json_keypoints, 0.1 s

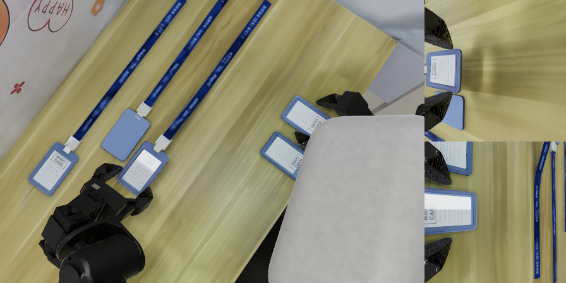R 154 -248 5, 65 0 -76, 0 -100 0, 82. L 381 95 47, -1 -50 -87, 100 0 -1, 68. Camera 204 52 1020, 9 -12 -99, -81 -59 0
{"right": {"points": [76.0, -248.1, 97.0, 153.4, -196.5, 5.6, 153.7, -298.8, 5.3]}, "left": {"points": [382.0, 154.8, 150.9, 425.3, 95.4, 46.4, 337.3, 95.0, 47.1]}}

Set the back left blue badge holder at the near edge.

{"right": {"points": [75.9, -248.1, 97.0, 153.3, -196.3, 5.6, 153.6, -299.1, 5.4]}, "left": {"points": [382.3, 154.9, 151.1, 420.3, 95.5, 46.6, 343.0, 95.1, 47.3]}}
